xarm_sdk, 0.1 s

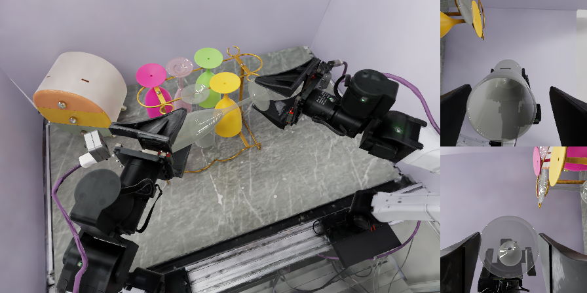R 249 -55 413, 82 57 -3, -2 -2 -100, 69. L 206 125 421, 83 -55 1, 0 1 100, 91. Camera -85 147 833, 49 -16 -86, -32 -95 0
right.set_servo_cartesian([248.7, -54.5, 413.5, -91.4, -0.4, -55.2])
right.set_gripper_position(639)
left.set_servo_cartesian([206.1, 124.8, 421.3, 89.6, 0.2, 56.6])
left.set_gripper_position(843)

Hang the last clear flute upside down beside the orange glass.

right.set_servo_cartesian([250.6, -64.1, 419.5, -91.6, -3.2, -54.5])
right.set_gripper_position(262)
left.set_servo_cartesian([210.8, 165.5, 413.9, 91.1, 0.0, 64.2])
left.set_gripper_position(846)
